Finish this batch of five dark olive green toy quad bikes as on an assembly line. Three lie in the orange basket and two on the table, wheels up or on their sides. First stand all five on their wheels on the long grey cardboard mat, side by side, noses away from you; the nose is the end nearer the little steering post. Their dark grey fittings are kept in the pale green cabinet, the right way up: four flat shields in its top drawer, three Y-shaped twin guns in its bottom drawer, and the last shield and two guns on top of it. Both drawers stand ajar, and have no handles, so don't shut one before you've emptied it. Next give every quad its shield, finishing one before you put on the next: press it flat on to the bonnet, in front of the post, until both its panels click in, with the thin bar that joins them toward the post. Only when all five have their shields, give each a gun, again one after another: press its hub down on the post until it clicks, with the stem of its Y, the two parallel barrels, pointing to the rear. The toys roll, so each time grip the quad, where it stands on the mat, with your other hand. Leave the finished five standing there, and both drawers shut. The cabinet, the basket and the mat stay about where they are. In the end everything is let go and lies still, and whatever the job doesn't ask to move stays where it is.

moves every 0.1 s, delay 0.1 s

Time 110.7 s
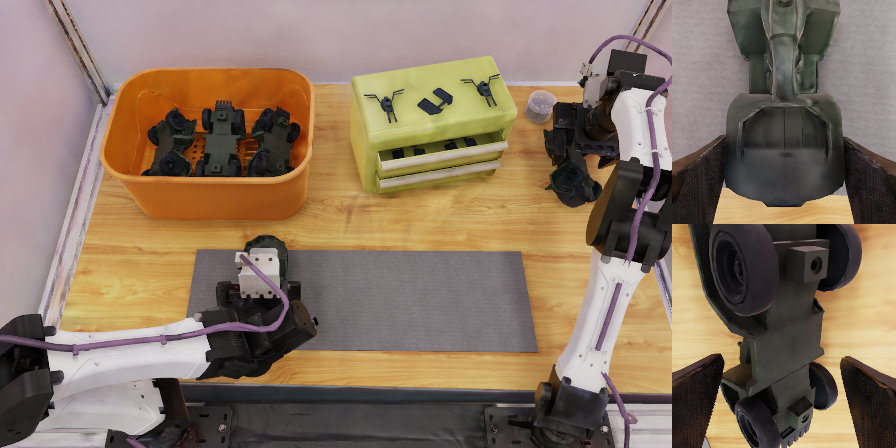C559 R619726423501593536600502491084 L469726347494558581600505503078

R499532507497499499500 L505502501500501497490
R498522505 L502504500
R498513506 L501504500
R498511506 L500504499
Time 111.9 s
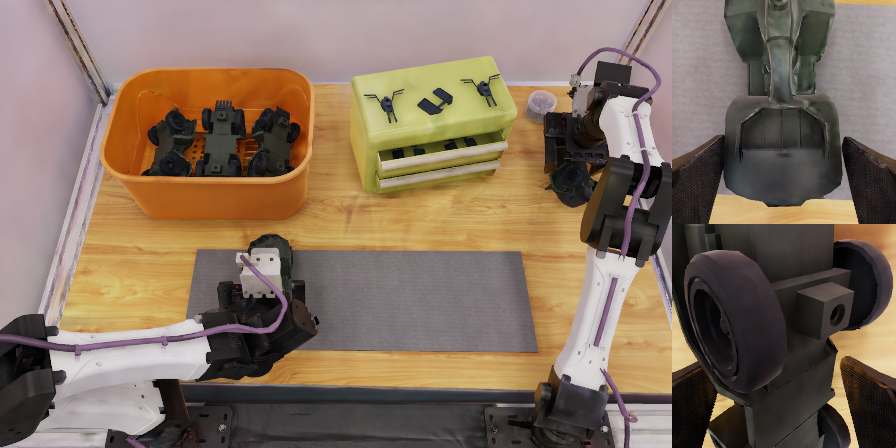C559 R619735425502594534600501492084 L471726347498557582600501502083

R501498499500500500460
R501499499500500500460
R501498499500500500460
R501499499500500500460 L498501500
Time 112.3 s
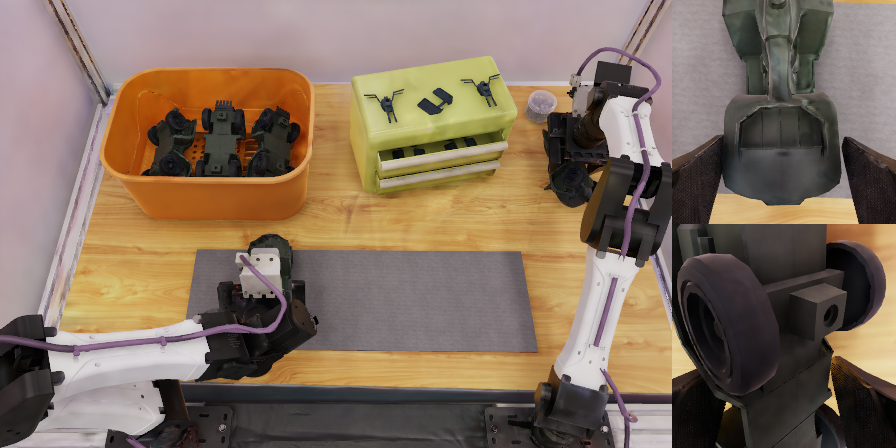C559 R619735425502594534600501492070 L472726347498557582600501502083

R501499499500500500460 L498501500
L499490500
L499480500
L500470500501501501500
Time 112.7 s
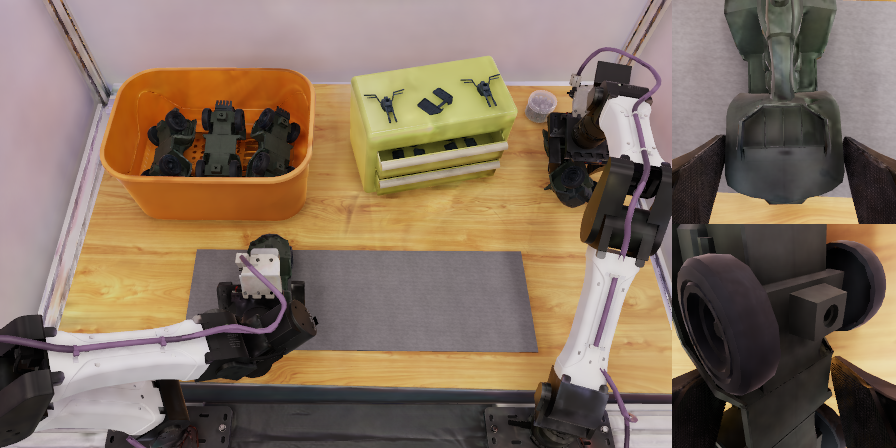C559 R619735425502594534600501492070 L470726346497558581600503501083

L505462502502502499500
R500487499502500500490 L506463502505507500500
R500475500503500500490 L504469501506510502500
R497466495504500501490 L505474500509516503500
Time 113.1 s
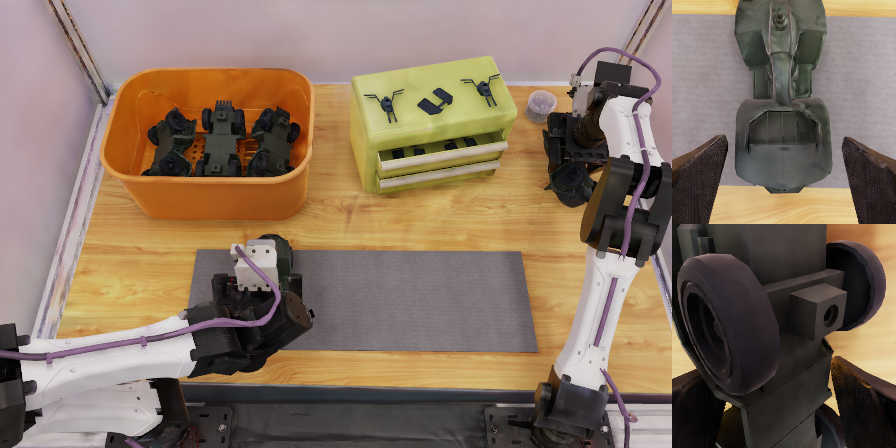C559 R619735425502594534600501492070 L471717347501556583600502498083

R493456491504499503490 L508477500512520504500
R485452479502499506490 L510482501513521504500
R480450472502498509490 L512485501513521504500
R478456471502498510490 L514486502511518503500
